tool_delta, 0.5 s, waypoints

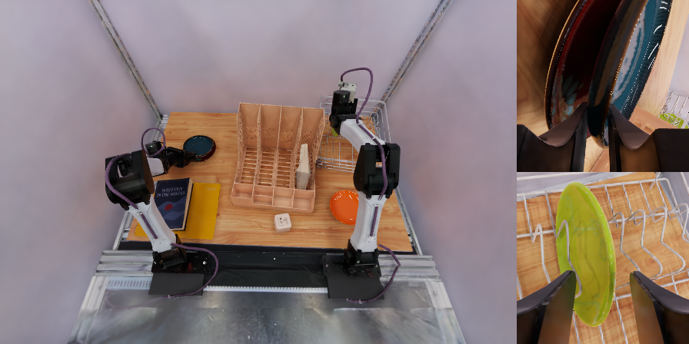R 375 696 708, 47 41 78, 88 -24 -40, 42. L -318 817 581, 29 59 76, 21 -81 55, 11. Camera 855, -1 86 51, 100 1 0

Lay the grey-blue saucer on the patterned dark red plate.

R476507532502490500493 L495487508498497500490
